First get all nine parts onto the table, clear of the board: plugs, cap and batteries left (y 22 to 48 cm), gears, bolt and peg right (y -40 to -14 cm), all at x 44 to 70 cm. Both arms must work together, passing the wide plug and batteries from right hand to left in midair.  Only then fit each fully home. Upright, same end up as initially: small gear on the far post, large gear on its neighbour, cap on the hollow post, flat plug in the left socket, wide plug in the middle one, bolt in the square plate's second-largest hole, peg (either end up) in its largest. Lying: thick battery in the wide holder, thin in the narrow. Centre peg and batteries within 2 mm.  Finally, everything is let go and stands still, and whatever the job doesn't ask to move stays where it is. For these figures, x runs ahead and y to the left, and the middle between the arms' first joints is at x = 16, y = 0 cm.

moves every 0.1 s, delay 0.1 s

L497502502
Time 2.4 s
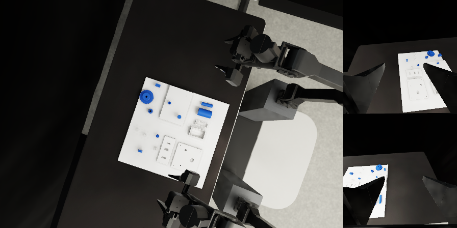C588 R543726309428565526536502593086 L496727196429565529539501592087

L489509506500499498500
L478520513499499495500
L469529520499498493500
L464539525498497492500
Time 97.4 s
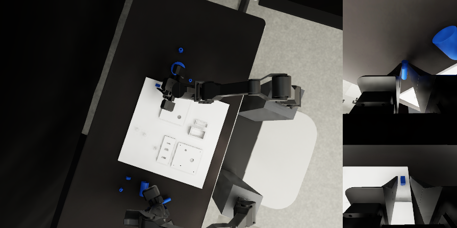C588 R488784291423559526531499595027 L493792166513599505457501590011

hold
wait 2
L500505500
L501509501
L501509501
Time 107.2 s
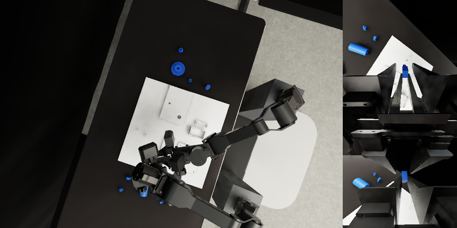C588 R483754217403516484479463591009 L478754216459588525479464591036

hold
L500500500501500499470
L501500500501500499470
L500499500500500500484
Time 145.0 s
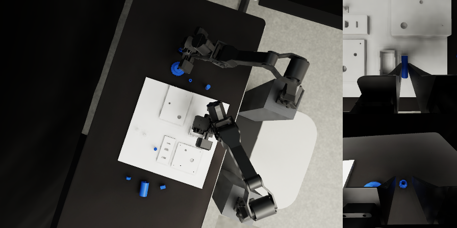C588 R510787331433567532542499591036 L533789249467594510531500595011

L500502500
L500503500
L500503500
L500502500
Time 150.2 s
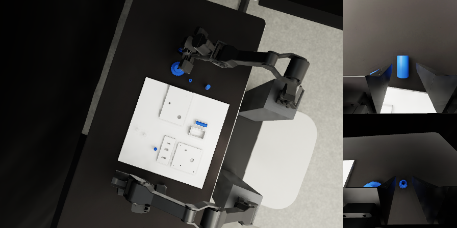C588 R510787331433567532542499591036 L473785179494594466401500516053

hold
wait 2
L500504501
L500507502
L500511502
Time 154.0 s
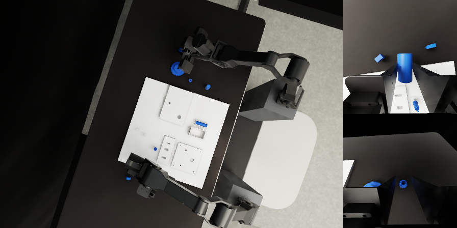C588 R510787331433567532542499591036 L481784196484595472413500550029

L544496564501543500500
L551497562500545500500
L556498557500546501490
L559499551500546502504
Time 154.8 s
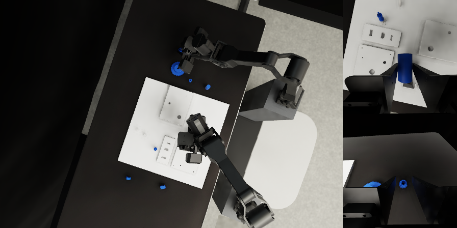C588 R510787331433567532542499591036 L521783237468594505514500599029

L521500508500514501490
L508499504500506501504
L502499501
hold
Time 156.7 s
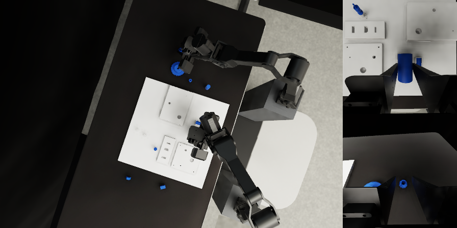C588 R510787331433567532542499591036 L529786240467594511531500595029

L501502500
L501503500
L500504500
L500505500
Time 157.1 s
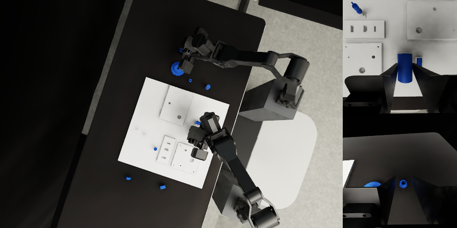C588 R510787331433567532542499591036 L529786240467594511531500595029

L500503500
L500503500
L500504500
L500504499
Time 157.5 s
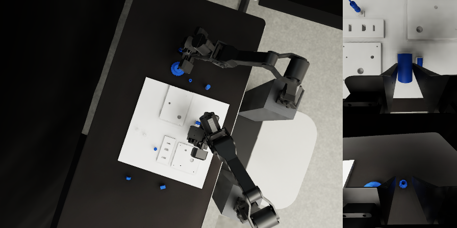C588 R510787331433567532542499591036 L529788240467594511531500595029

L500504499
L501504500
L500503500
L501503500
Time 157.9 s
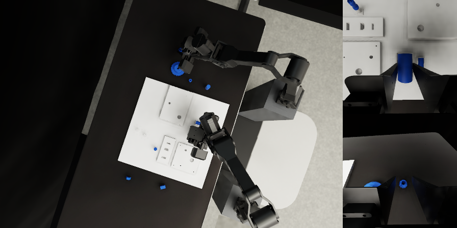C588 R510787331433567532542499591036 L529789240467594511531500595029

L500502501
L500503501
L500503500
L501501499500500500490
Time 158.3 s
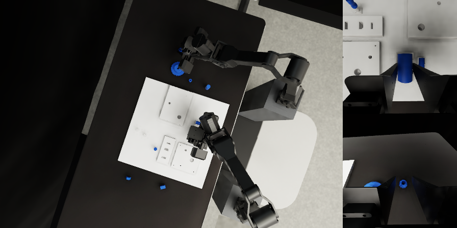C588 R510787331433567532542499591036 L529790240467594511531500595029

L500500500
L500500500500500500504
hold
hold
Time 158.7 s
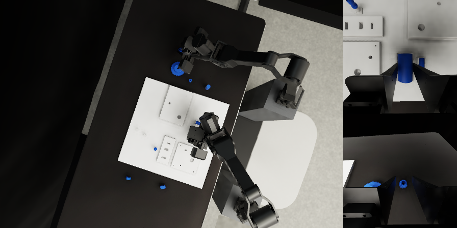C588 R510787331433567532542499591036 L528790240467594511531499595029

hold
L501500500500500500514
L500500500500500500510
L500501500500500500506
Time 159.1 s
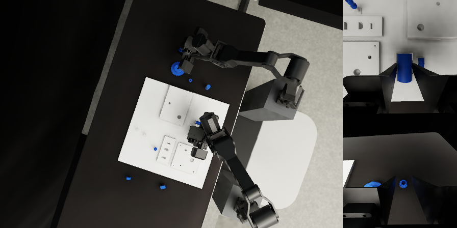C588 R510787331433567532542499591036 L529790240467594512531499595038

hold
hold
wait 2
L500489500
L500479499
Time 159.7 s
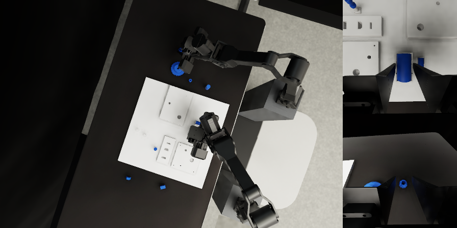C588 R510787331433567532542499591036 L529790240467594512531499595039

L495473493500498501494
L491474487500496502494
L493484491501497501500
L498494498
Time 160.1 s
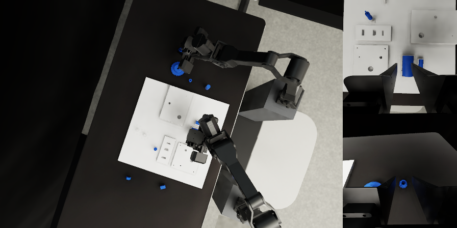C588 R510787331433567532542499591036 L527781236466593509528501596032

hold
hold
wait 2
L494500496501499501500
L478502484501494502500
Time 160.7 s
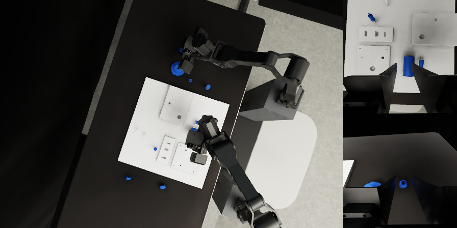C588 R510787331433567532542499591036 L526780236465593510527500596032

L458506465501488504500
L444508447501483506500
L440509432501479508500
L445509421501477508500
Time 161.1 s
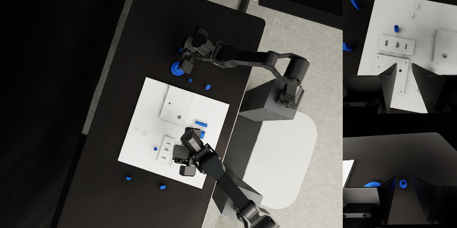C588 R510787331433567532542499591036 L509783220459591505509499600032

L455509417499478508500
L468507422498481507500
L480505437498485506500
L489503460499490504500
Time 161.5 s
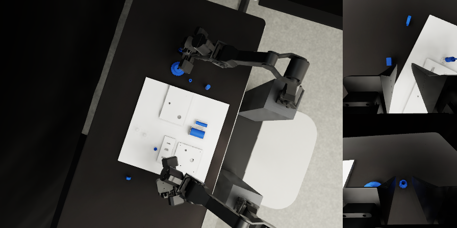C588 R510787331433567532542499591036 L493786189450586491480499598032

L496501484500496501500
L499500497
hold
hold
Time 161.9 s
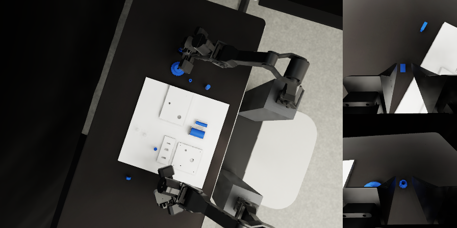C588 R510787331433567532542499591036 L492786182449585487474499597032

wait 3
L501503499
L501506498
L501511499
L501514499
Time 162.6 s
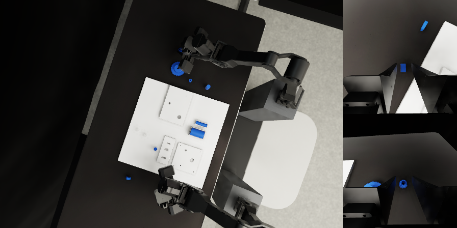C588 R510787331433567532542499591036 L492788182449585488475499597032

L501512500
L500507500
L500506500
L500504499
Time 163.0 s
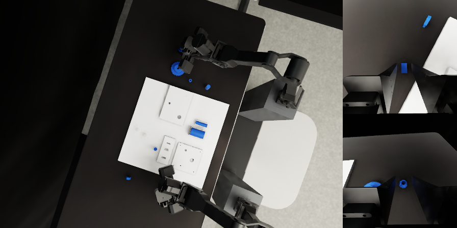C588 R510787331433567532542499591036 L492791182449585488475499597032

L500503499
L501501500499500500473
L501501500499500500473
L501501500500500500487
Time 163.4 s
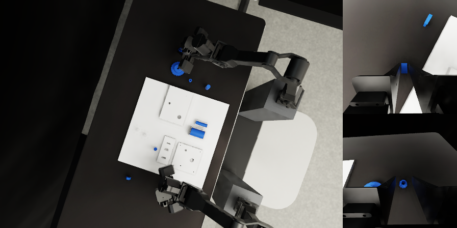C588 R510787331433567532542499591036 L492792182449585487475499597014

hold
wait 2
L500499499
L500497500
L500495500
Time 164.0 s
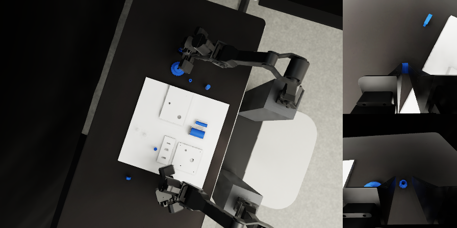C588 R510787331433567532542499591036 L492792182449585487475499597009

L500493501
L500480512500505501491
L502467525500510501491
L501476519500507500491
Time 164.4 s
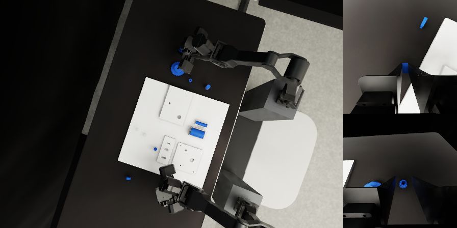C588 R510787331433567532542499591036 L492787185448585489479500598009

L500491507
hold
hold
hold
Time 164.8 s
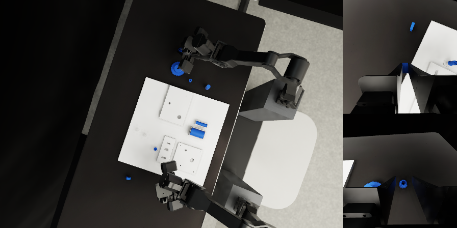C588 R510787331433567532542499591036 L492783188448585491483500599009

hold
L499502521500509500491
L500507569500528501491
L508511608500542501491
L514510595500537501491
L509505545500518500491
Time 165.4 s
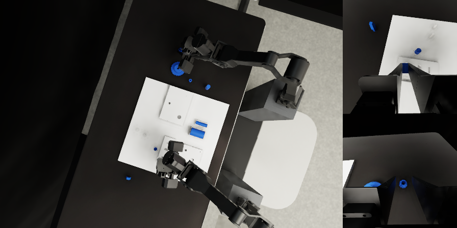C588 R510787331433567532542499591036 L494786216448585512522500598009

L502502509500504500491
hold
hold
hold
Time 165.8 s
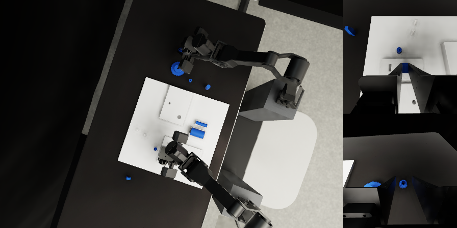C588 R510787331433567532542499591036 L495787222450585517531499595009

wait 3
L500502500
L500504499
L500504499
L500502500
L500502500
L500502500
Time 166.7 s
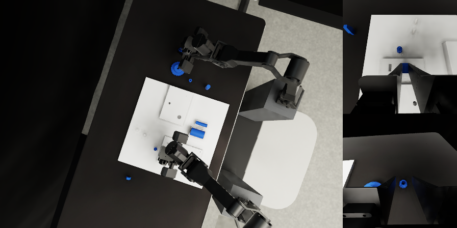C588 R510787331433567532542499591036 L495788222450585517531499595009

L500503500
L500502500
L500502501
L500503500
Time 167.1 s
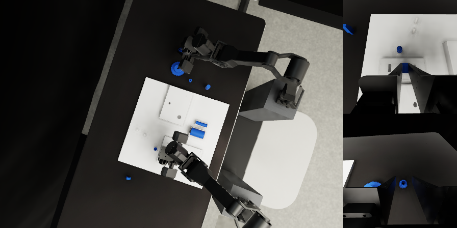C588 R510787331433567532542499591036 L495789222450585517531499595009

L500503500
L500504500
L500503501
L500503501
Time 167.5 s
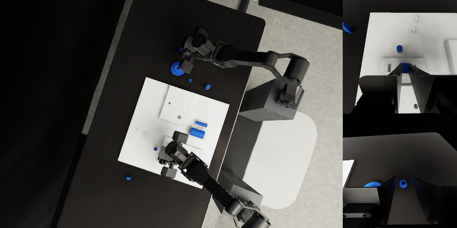C588 R510787331433567532542499591036 L495790222450585517531499595009

L500503500
L500503500
L500502500
L500500500
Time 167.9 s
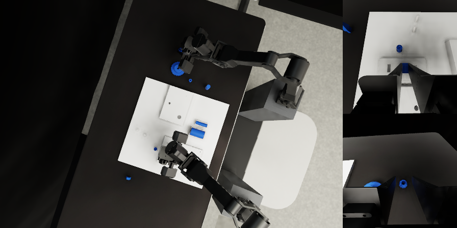C588 R510787331433567532542499591036 L495791222449585517531499595009

L500500500
hold
hold
L501501500500500500514
L501501500500500500510
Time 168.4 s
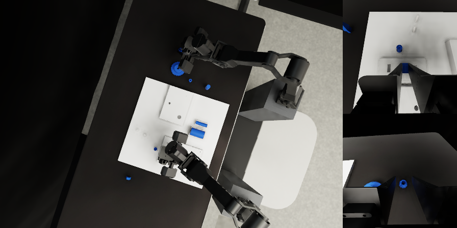C588 R510787331433567532542499591036 L495791222449585517531499595009

L500501500500500500509
L500500500500500500495
hold
hold
